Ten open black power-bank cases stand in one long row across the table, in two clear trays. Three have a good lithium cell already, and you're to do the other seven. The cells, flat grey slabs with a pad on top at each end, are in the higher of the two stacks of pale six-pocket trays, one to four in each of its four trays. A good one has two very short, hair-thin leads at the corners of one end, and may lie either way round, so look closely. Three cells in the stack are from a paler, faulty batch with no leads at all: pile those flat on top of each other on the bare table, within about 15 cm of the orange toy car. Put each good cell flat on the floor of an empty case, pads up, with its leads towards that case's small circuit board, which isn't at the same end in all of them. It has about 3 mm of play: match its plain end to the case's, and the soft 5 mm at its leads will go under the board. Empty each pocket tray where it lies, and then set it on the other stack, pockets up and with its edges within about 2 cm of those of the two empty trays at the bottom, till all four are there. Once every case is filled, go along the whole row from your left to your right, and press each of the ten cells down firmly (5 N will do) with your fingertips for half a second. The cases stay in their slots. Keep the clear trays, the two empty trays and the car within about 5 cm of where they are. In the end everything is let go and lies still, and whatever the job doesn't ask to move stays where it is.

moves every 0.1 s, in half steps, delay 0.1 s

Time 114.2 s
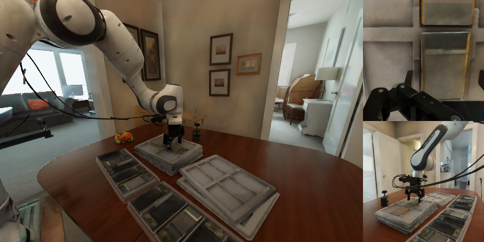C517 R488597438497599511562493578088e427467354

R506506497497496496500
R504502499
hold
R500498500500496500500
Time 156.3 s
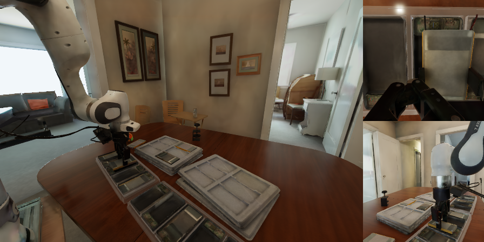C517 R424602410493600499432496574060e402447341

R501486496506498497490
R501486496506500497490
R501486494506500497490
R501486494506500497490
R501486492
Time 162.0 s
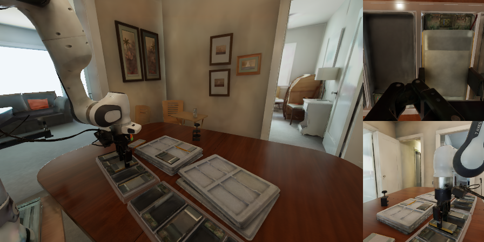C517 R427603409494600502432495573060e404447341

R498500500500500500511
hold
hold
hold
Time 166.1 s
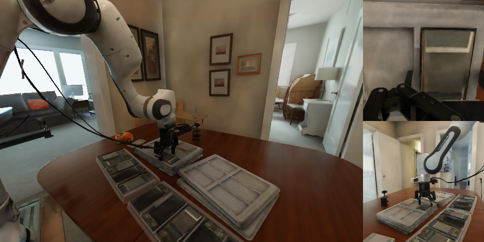C517 R479602419499600496436496423088e431462343

hold
hold
hold
R498498498500500500460
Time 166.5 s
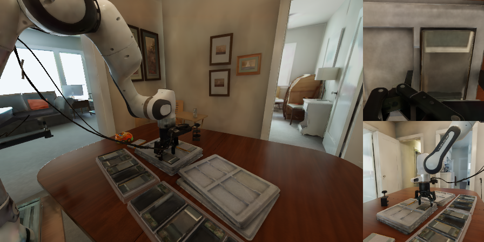C517 R479602419498600497436496424088e431462343

R498498498500500498460
R498498498500500498460
R498498498500500498468
R500500498500500500477
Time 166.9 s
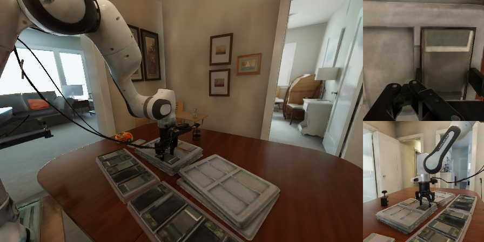C517 R479602419498600497436496423063e430462343

R498504498500500500484
R497504496500500500484
R499504496500500500484
R498504498
R498504498
R500504498
R500504498
R500490498
R500476498
R497456496500504500490
R495436495500506500490
R473432482500530498490
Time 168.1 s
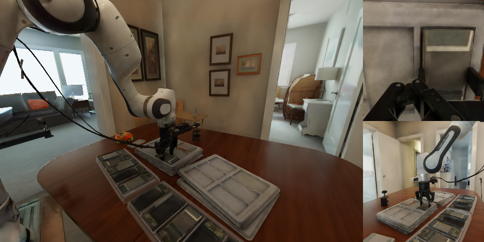C517 R479601419498600496435496424060e429461343

R452432467502552498490
R427444451501580496490
R412454441503598493490
R409462439502610489490
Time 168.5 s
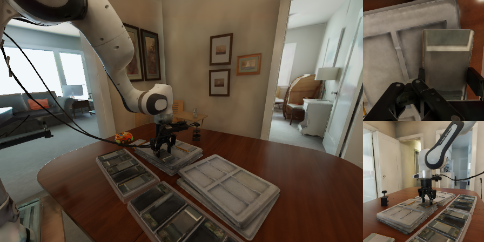C517 R473596416497600497417495444060e424456340

R411468439502616488490
R415470438502618486490
R420470440502620486490
R418472440502620488490
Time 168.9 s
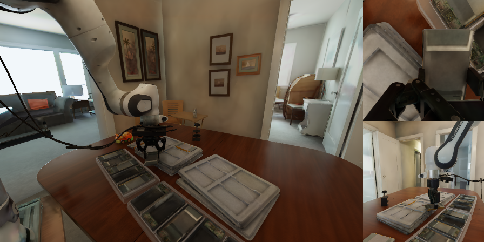C517 R460595408499600497400499499060e414450337

R417474438500622488490
R415482438500612488490
R413490439500602488490
R424504445500568490490
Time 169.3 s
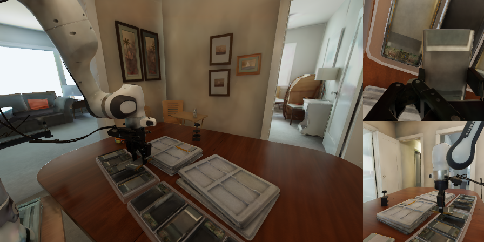C517 R447596400500600495417503555060e405445334

R438516451503538491490
R464516465503518491490
R484514478503510493490
R501502492503506493490
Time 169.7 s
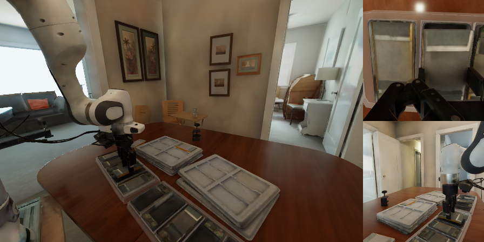C517 R437600393501600494430505572060e402444333

R506496501503502493490
R507494505
R505494507
R503494506
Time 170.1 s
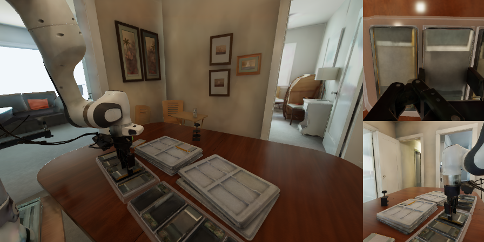C517 R437601391502600494431505573060e402444333

R503494506
R503494504
R502494502
R502494500
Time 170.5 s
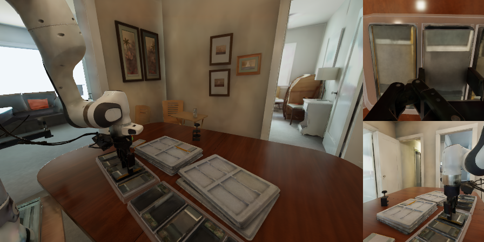C517 R437601392503600495432506573060e402444333

R502496500
R502496500
R500496500
R500496500
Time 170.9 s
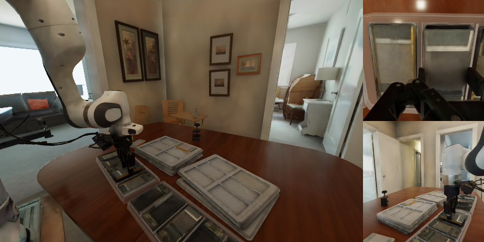C517 R437601392503600495432506573060e402444333

R500496500
R500496498
hold
hold
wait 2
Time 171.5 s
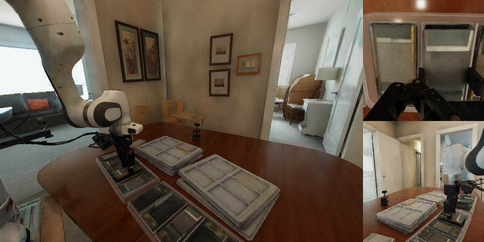C517 R438600392504600496432506573060e402444333

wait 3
R500508502
R500514502498498502490
R500516502
R500522502
R500528502
R501526504
R501522506
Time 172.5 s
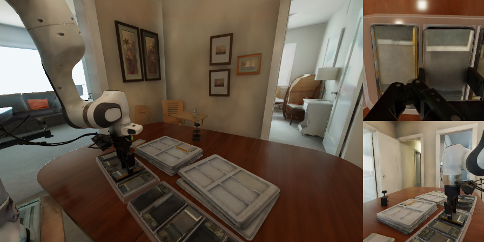C517 R437601391504600495431506572060e402444333

R502518510
R502514510
R500512510
R498510511
R495510509
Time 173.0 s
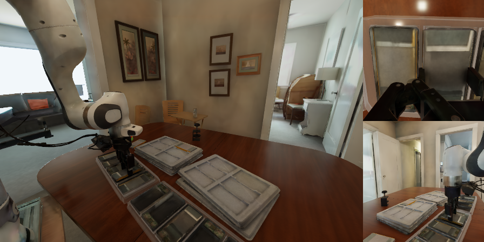C517 R437602391503600494431506572060e403444333

R493508509
R495508507
R497508507
R499508506
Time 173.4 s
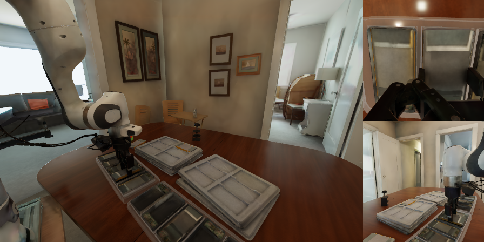C517 R436602391503600495431506572060e402444334

R499508506
R499508506
R499508504
R499508504
R499508504
R503500504
R507492503
R507492503
R507492503
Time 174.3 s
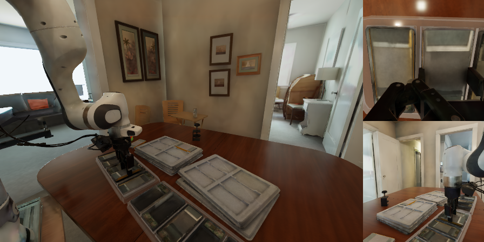C517 R436602392503600495431506572060e403445334

R506496501
R504500499
R504506497
R504510497
